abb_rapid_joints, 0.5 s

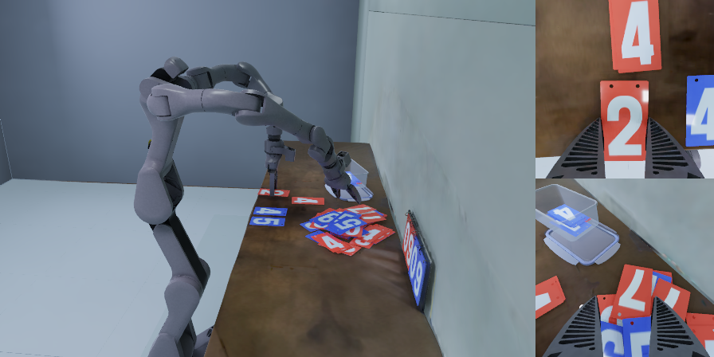R joints 27 -14 -130 -64 103 -21 12, 688 67 82, 37 49 -79, 81 -58 2, 90. L joints -34 68 129 -121 -152 36 59, 359 240 38, -1 0 -100, -7 -100 0, 73. Camera 535 -1768 830, -9 93 -34, 99 10 0
T_ROB_R: MoveAbsJ [26.6,-13.5,-129.8,-63.9,103.3,-20.5,11.6], vmax, fine, tool0;
T_ROB_R: g_MoveTo 89.6;
T_ROB_L: MoveAbsJ [-34.0,67.6,129.4,-121.0,-151.8,35.9,58.8], vmax, fine, tool0;
T_ROB_L: g_MoveTo 72.7;

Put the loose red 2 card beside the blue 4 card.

T_ROB_R: MoveAbsJ [23.3,-10.5,-127.7,-59.9,107.9,-22.3,4.9], vmax, fine, tool0;
T_ROB_R: g_MoveTo 90.9;
T_ROB_L: MoveAbsJ [-37.0,60.2,134.1,-123.3,-155.5,25.5,57.7], vmax, fine, tool0;
T_ROB_L: g_MoveTo 69.4;
